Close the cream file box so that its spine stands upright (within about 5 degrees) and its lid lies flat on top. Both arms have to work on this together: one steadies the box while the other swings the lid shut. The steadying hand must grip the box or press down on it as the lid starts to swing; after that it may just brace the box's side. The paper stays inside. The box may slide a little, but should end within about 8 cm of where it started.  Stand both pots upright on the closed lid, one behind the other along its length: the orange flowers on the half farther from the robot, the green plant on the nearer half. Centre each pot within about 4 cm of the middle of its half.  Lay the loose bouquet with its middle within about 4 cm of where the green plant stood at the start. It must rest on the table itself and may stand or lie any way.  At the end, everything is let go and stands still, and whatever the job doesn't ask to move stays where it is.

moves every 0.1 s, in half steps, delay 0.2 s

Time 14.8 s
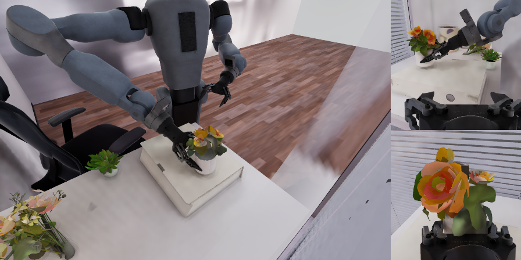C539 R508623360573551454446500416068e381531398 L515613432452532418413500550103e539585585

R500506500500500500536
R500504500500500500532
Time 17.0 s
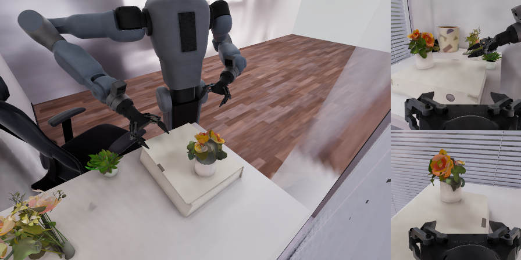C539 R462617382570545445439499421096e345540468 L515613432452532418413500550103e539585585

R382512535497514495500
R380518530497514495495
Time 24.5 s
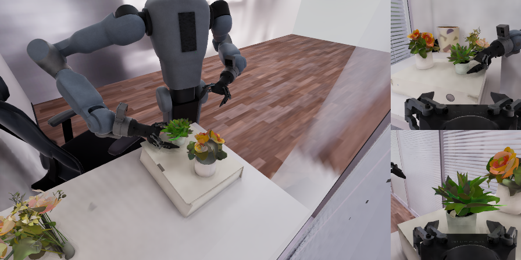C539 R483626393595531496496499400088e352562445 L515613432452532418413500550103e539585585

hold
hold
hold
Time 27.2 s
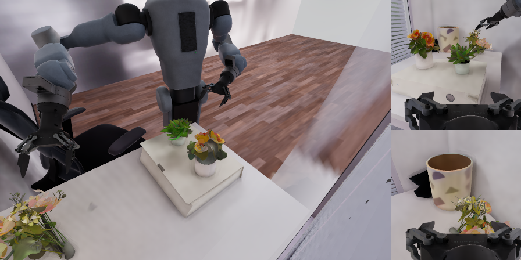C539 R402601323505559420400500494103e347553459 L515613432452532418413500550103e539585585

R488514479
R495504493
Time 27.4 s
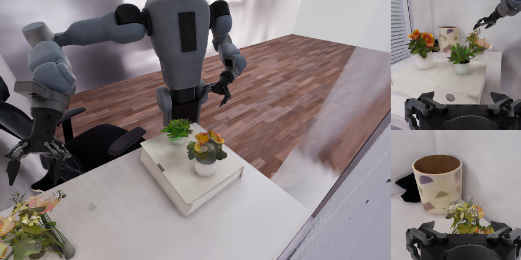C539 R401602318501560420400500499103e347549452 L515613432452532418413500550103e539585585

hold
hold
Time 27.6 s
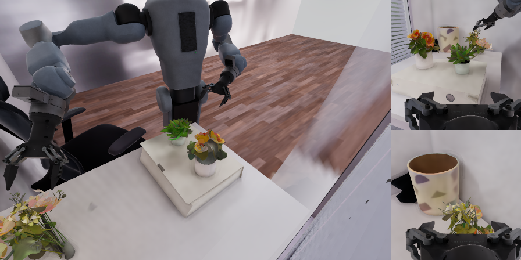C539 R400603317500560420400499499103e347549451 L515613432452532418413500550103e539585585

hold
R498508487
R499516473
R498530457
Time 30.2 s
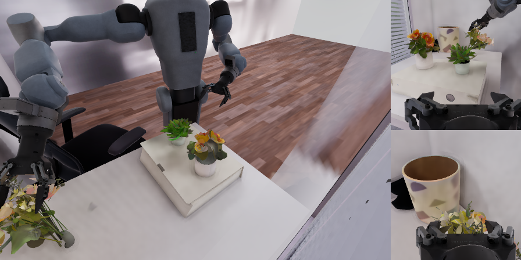C539 R401604305500561421400499499082e350541438 L515613432452532418413500550103e539585585

R502494498
R500494498
R500496498
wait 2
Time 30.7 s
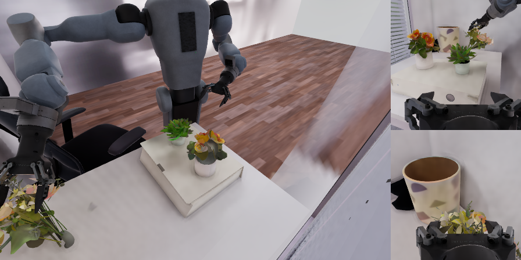C539 R401603305500561420400499499081e350541438 L515613432452532418413500550103e539585585

hold
R508490514500498500490
R514482525500494500490
R528486554498486500490
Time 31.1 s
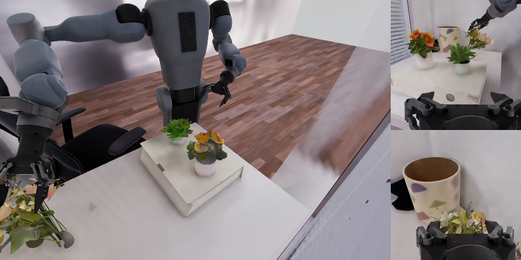C539 R402602307501561421400499498081e350542440 L515613432452532418413500550103e539585585

R541496577498478498490
R551508595502472498490
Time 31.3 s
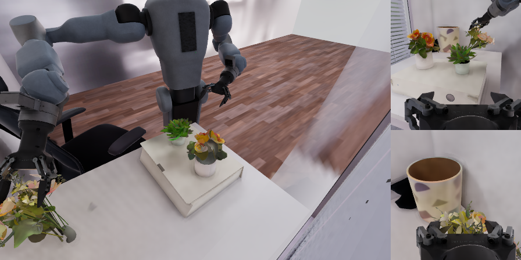C539 R403600310503560420400498495081e349545445 L515613432452532418413500550103e539585585

R553510597500470498490
R553510599500468498490
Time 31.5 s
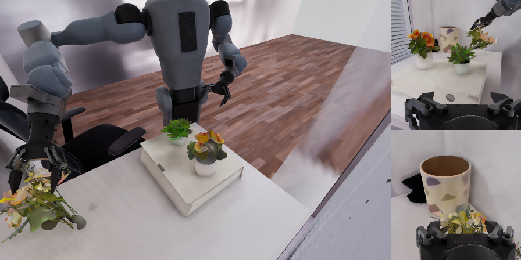C539 R407601320511560421401499485081e347550454 L515613432452532418413500550103e539585585

R550514603502468498490e494488586
R548508601500470500490e493468580
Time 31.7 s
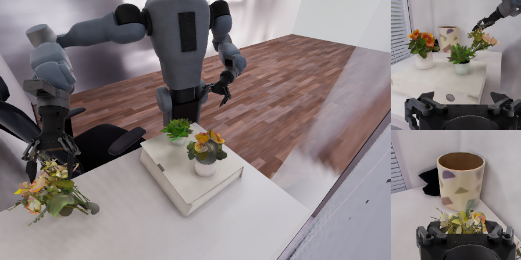C539 R414603332523560424404500471081e347553465 L515613432452532418413500550103e539585585

R548510603502470502490
R548510603502470500490
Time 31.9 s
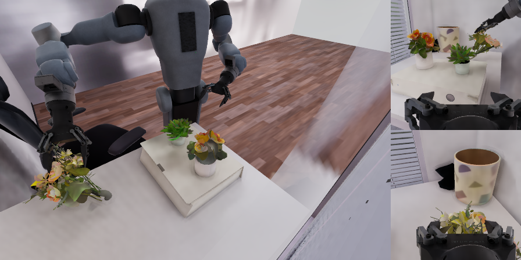C539 R417603340529560425407499463081e346552471 L515613432452532418413500550103e539585585

R548508601500470498490
R543518594500474498490e503456558
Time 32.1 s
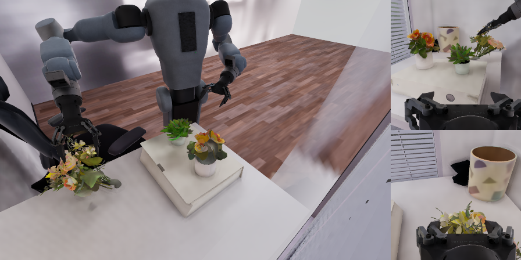C539 R421604350537560429412499453081e347550479 L515613432452532418413500550103e539585585

R541528587502476500490e502450543
R526540558504484503490
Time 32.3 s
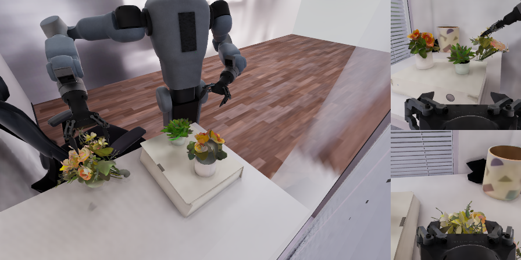C539 R426606361545560434418499443081e347545486 L515613432452532418413500550103e539585585

R509544526502494500490
R502538509
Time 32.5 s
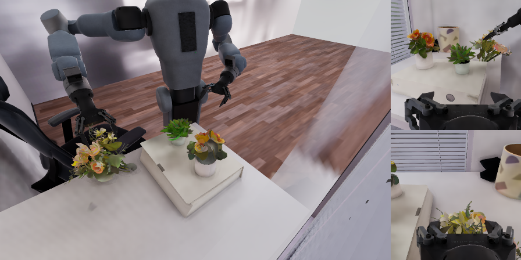C539 R429609366548560436421499439081e347543488 L515613432452532418413500550103e539585585

R497530504
R498516502500500500524
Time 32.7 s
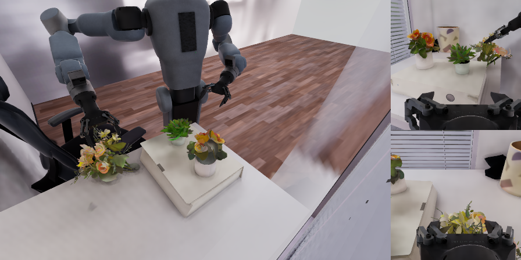C539 R429612367549560437421499439081e347543487 L515613432452532418413500550103e539585585

R498508502500500500524
R498506502502500500521
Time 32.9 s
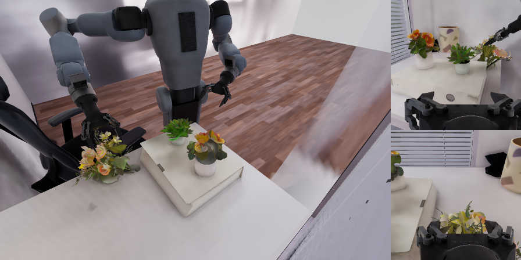C539 R429613367549560436421499439082e347543487 L515613432452532418413500550103e539585585

R498504502502500500507
R498504500
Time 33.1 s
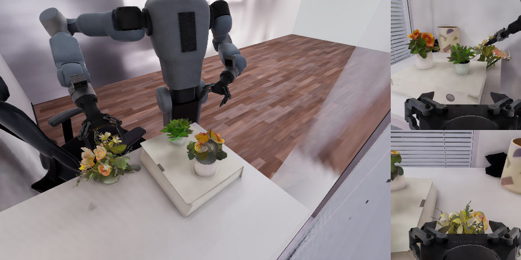C539 R429613367549560436421499439103e347543487 L515613432452532418413500550103e539585585

hold
hold
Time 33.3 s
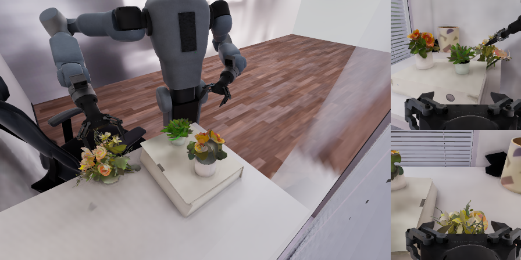C539 R429613367548560437421499439103e347543487 L515613432452532418413500550103e539585585

hold
hold
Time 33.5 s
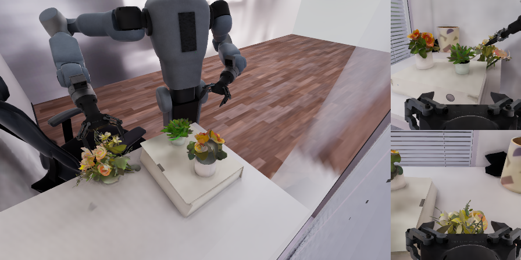C539 R428613367549561437421499439103e347543488 L515613432452532418413500550103e539585585

R494492511
R486484520
R476466532
R470454541
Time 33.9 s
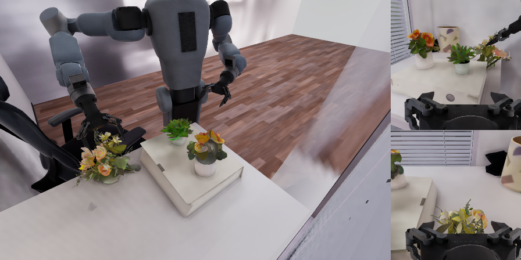C539 R427612369549561437421499439103e348542491 L515613432452532418413500550103e539585585

R463442548
R462436550
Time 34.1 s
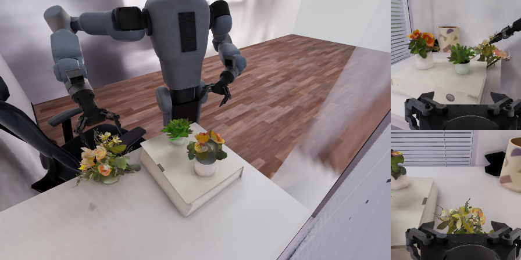C539 R424608373549561437421500439103e350540498 L515613432452532418413500550103e539585585

R463434546
R468436543
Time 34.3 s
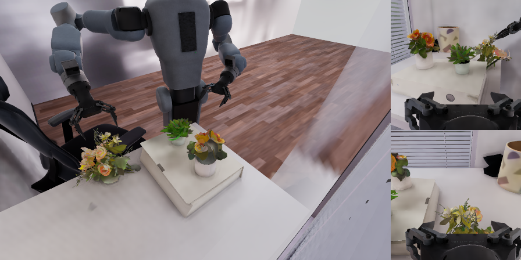C539 R420602378549561437421500438103e354538506 L515613432452532418413500550103e539585585

R474450532
R481464523
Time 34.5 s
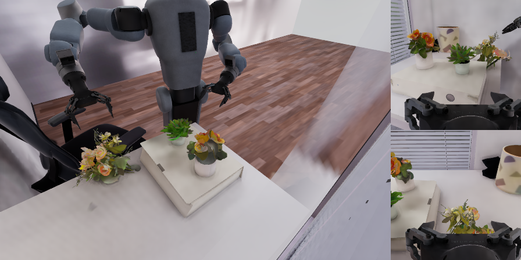C539 R416595382549561437421500438103e357535514 L515613432452532418413500550103e539585585

R492482511
R499494504
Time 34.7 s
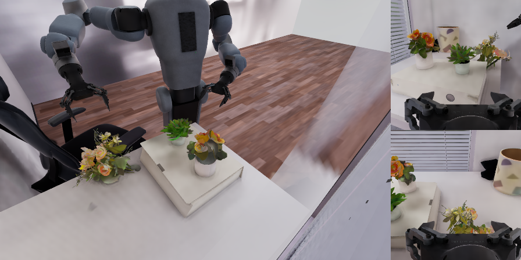C539 R414591385549561437421499439103e360534518 L515613432452532418413500550103e539585585

hold
hold
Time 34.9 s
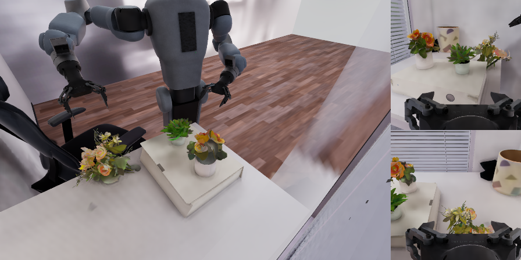C539 R414591385548561437421499439103e361534519 L515613432452532418413500550103e539585585

hold
hold
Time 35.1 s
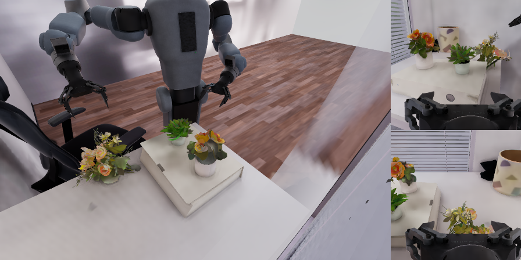C539 R414591385549561437421499439103e361534519 L515613432452532418413500550103e539585585

hold
hold
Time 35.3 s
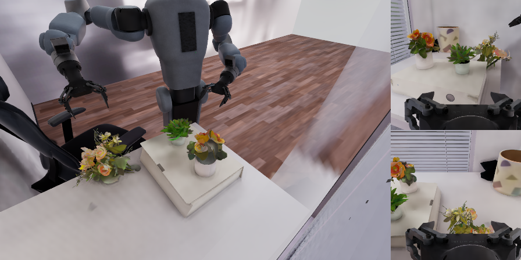C539 R414591385549561437421499439103e361534519 L515613432452532418413500550103e539585585

hold
hold
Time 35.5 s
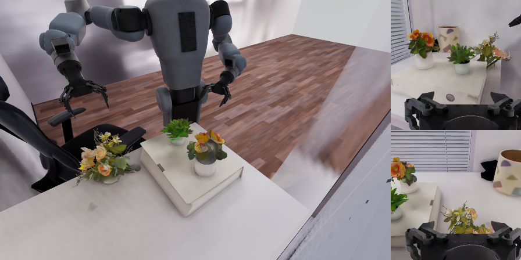C539 R414591385549561437421499439103e361534519 L515613432452532418413500550103e539585585

hold
hold
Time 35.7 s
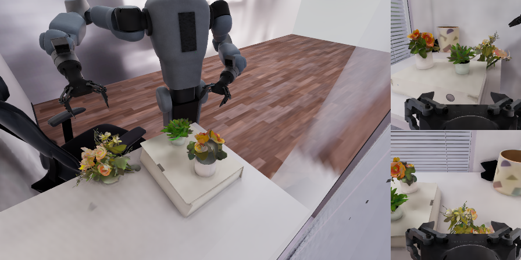C539 R414591385549561437421499439103e361534519 L515613432452532418413500550103e539585585

hold
hold
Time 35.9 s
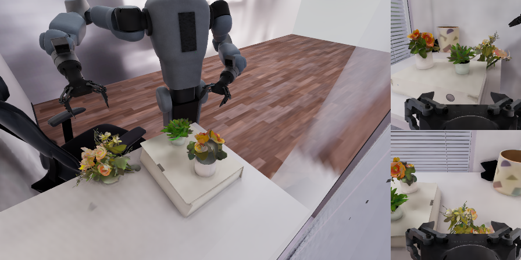C539 R414591385549561437421499439103e361534519 L515613432452532418413500550103e539585585

hold
hold
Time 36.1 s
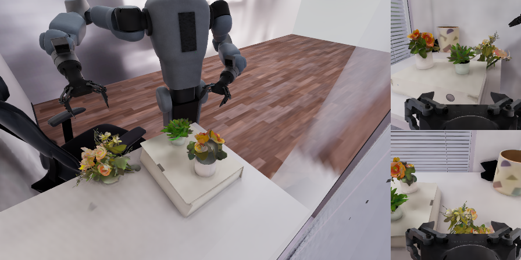C539 R414591385549561437421499439103e361534519 L515613432452532418413500550103e539585585

done
